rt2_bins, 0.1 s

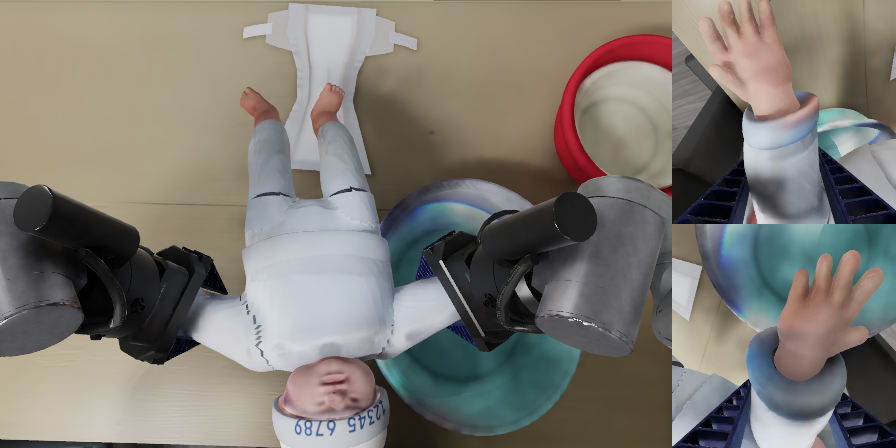R 327 -109 296, -5 22 -97, -86 -51 -7, 62. L 305 166 301, -13 -27 -95, 92 -40 -2, 60. Camera 321 9 970, 14 1 -99, 1 -100 -1

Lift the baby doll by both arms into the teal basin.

0 128 117 128 127 128 130 201 125 117 128 127 129 130 209
